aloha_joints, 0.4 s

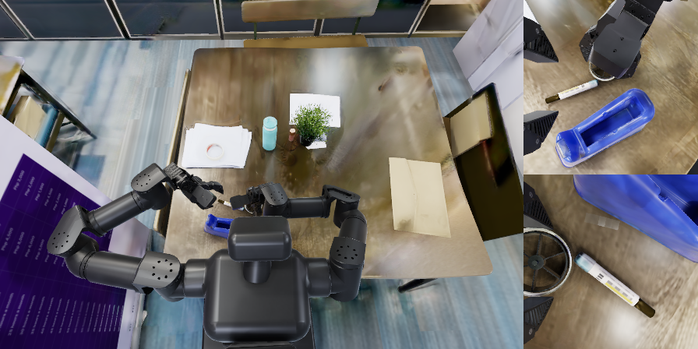R joints -57 -27 86 -120 19 74 68, 375 18 21, 13 17 -98, 94 30 18, 80. L joints -83 79 -80 -138 7 13 -69, 337 162 199, 15 -36 -92, -68 64 -36, 59. Camera -106 0 1255, 46 -2 -89, -3 -100 1
[-1.448, 1.387, -1.388, -2.410, 0.121, 0.221, -1.213, 0.55, -0.988, -0.469, 1.498, -2.102, 0.337, 1.290, 1.195, 0.74]

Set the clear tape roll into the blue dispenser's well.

[-1.448, 1.387, -1.388, -2.410, 0.121, 0.221, -1.213, 0.56, -1.057, -0.472, 1.498, -2.166, 0.334, 1.355, 1.265, 0.61]
